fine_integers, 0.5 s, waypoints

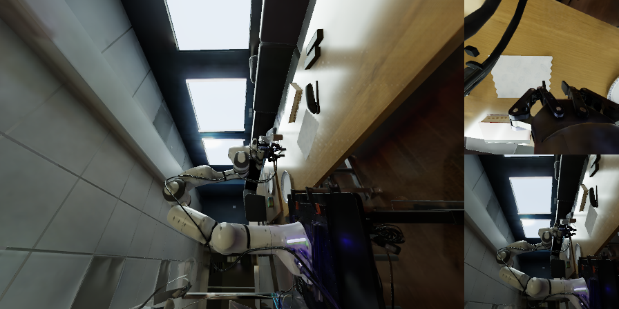R 453 180 122, -1 0 -100, -61 79 1, 46. Camera 184 -760 414, 27 96 3, 0 3 -100
45330,17996,12230,10117,-29663,-99,4632

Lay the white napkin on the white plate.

47447,20148,8423,10004,-29835,-4,4704
